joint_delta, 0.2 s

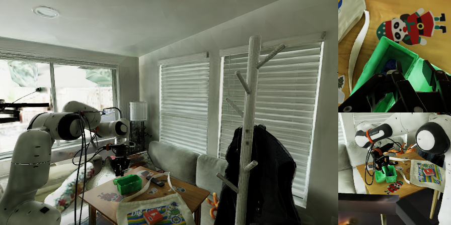R joints 30 13 -2 -103 -8 92 11, 466 202 95, -29 -31 -91, -36 91 -20, 37. Camera -34 -735 609, 70 71 -13, 71 -70 0

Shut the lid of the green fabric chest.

R528603518632443380435500
